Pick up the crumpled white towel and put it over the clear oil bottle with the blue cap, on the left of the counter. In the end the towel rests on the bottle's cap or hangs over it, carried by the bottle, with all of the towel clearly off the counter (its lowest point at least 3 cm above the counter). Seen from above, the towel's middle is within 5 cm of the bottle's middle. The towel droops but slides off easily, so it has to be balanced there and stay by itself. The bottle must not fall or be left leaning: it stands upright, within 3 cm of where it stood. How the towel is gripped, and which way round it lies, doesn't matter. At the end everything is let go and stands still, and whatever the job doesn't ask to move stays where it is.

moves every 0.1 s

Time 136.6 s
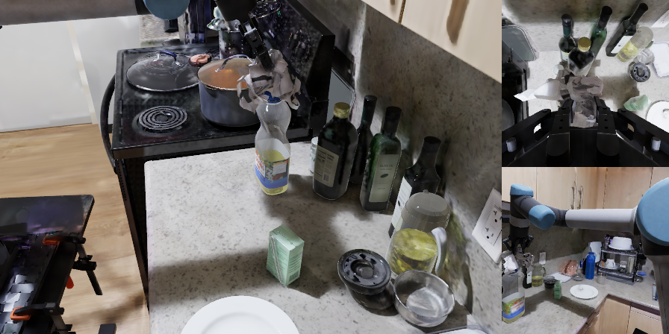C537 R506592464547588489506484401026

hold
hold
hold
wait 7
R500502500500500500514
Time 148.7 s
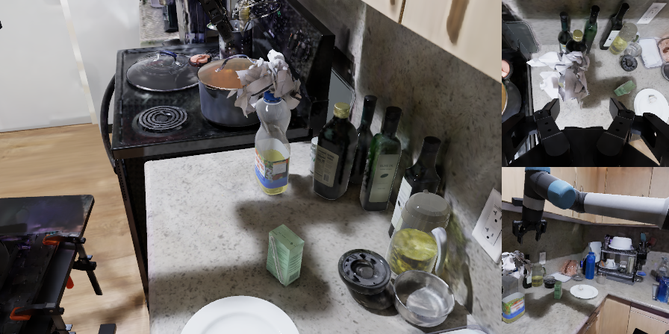C537 R486576459547588489506484401070

R482498499
R483498499
R484498499
R486499499
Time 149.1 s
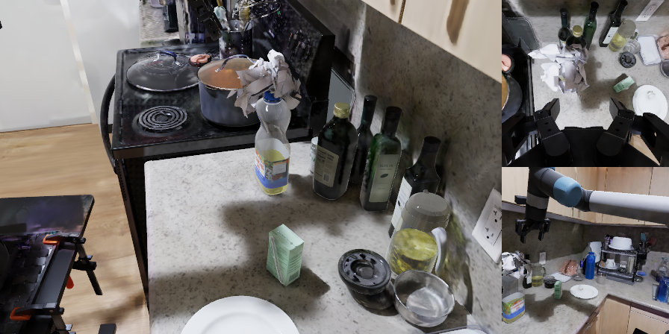C537 R480574458547588489506484401070

R487499499
R488499499
R489499500
R490500500
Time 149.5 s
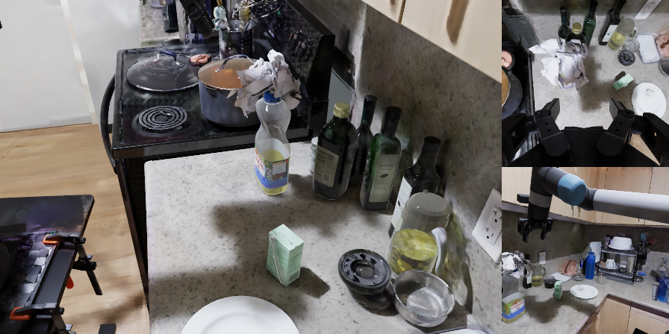C537 R476573457547588489506484401070

R491500500
R491500500
R492500500
R493501500
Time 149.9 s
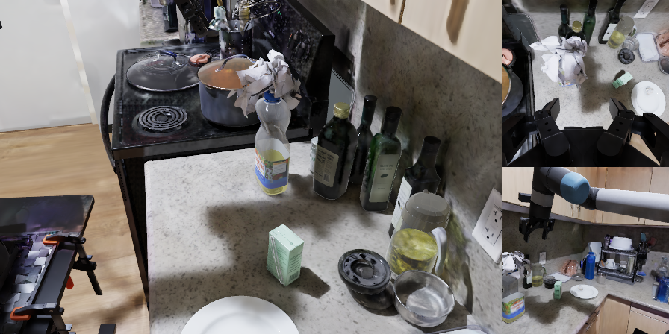C537 R474573457547588489506484401070

R494501500
R494501500
R495501500
R496501500
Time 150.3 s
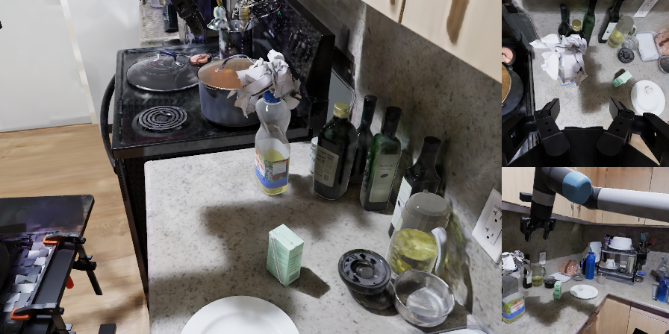C537 R472572457547588489506484401070

R496501500
R495501500
R495501500
R496501501
